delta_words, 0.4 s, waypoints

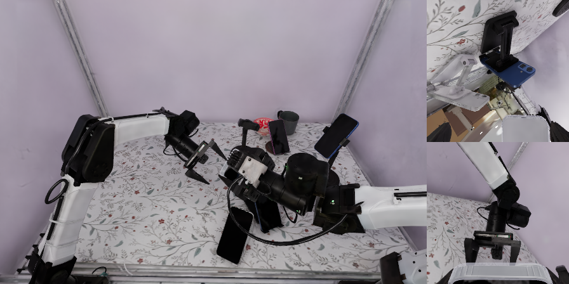R 37 394 382, -75 9 66, 52 -54 66, 76. L -2 529 487, 77 47 -43, 63 -55 54, 94. Camera 668, -1 64 77, 100 2 0

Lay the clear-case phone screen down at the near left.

R right 0 tipaway 0 close 16 L right 2 up 88 near 43 tipnear 11 ccw 1 tipright 6 close 1
